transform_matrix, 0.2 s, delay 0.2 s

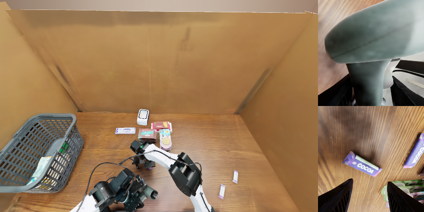R 292 33 63, 23 -14 -96, 97 15 21, 50. L 70 77 118, -4 -57 -82, -73 -55 41, 49. Camera -45 -14 913, 71 0 -71, 1 -100 1
right matrix: -0.112 0.967 0.229 0.292 0.979 0.147 -0.142 0.033 -0.171 0.208 -0.963 0.063; gripper: 0.050
left matrix: 0.687 -0.726 -0.037 0.070 -0.611 -0.549 -0.570 0.077 0.393 0.414 -0.821 0.118; gripper: 0.049

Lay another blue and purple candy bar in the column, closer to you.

right matrix: -0.796 0.582 0.164 0.292 0.576 0.813 -0.091 0.031 -0.186 0.022 -0.982 0.070
left matrix: 0.688 -0.725 -0.037 0.070 -0.611 -0.550 -0.569 0.077 0.392 0.414 -0.822 0.118; gripper: 0.043
